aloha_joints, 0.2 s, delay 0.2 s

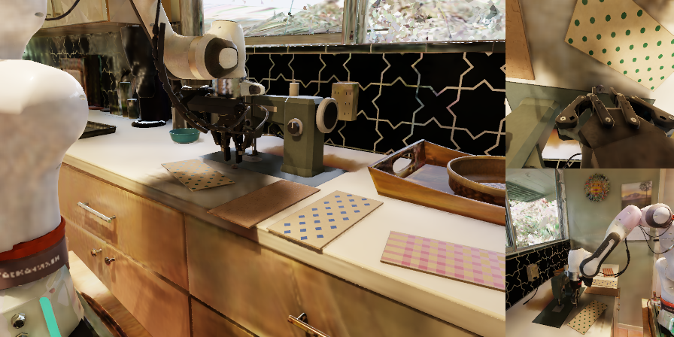R joints 25 11 -7 -127 2 143 3, 538 176 31, 7 1 -100, -24 97 -1, 37. Camera -74 -563 293, 65 70 -29, 73 -68 0
[0.444, 0.186, -0.130, -2.216, 0.028, 2.494, 0.046, 0.41]

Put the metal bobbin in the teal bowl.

[0.440, 0.206, -0.125, -2.236, 0.044, 2.560, 0.033, 0.41]
